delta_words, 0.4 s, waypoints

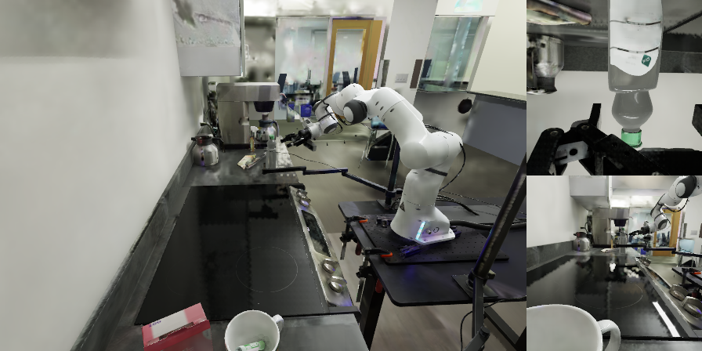R 120 485 1482, -91 30 -30, 32 -1 -95, 89. Camera 649, 0 42 91, 100 0 0

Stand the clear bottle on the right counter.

R down 3 away 2 tipaway 0 close 1
